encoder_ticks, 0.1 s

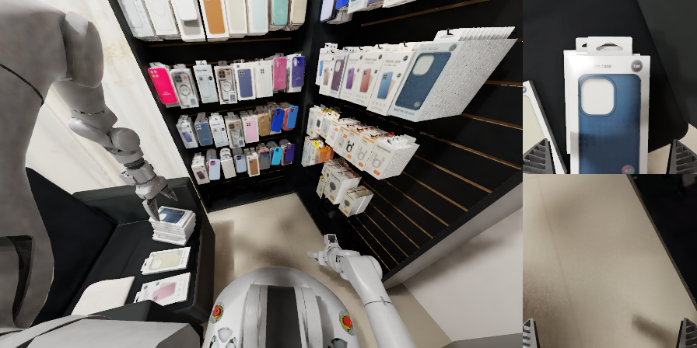R joints -67 0 0 -101 0 -56 0, 420 -229 -168, 48 0 -88, -1 -100 -1, 119. L joints -75 11 -139 -87 112 45 23, 434 499 171, 0 0 -100, 99 -15 0, 101. Base. Head 4 39. Camera 38 28 683, 78 8 -62, 6 -100 -5
1284,2053,2053,896,2053,1415,2045,119,1189,2168,472,1064,3317,2566,2313,101,0,0,2048,2097,2486

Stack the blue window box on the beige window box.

1284,2053,2053,896,2053,1415,2045,119,1215,2174,462,1070,3317,2556,2293,103,0,0,2048,2097,2485
